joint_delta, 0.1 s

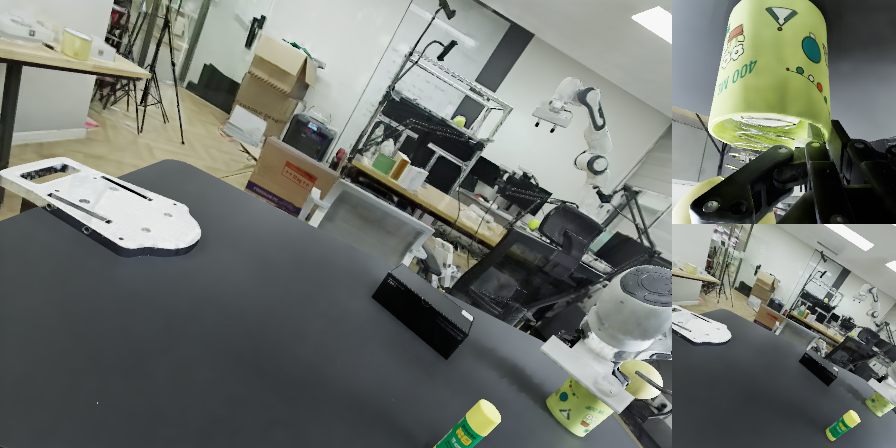R joints 0 38 -6 -108 -98 156 127, 692 -106 96, 51 -49 -71, 65 76 -6, 8. Camera 10 475 355, 94 4 -35, 21 -86 47

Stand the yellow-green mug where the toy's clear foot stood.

R500500500500500499500514
